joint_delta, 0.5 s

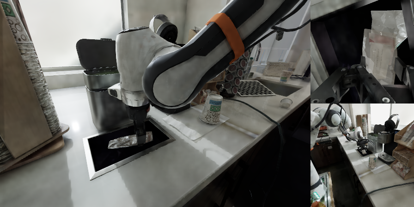R joints 14 34 18 -102 -28 137 -21, 592 321 5, 14 -8 -99, -93 34 -16, 49. Camera 265 487 313, 74 -53 -42, -57 -82 3

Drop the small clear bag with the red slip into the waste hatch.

R500505499498496520505461
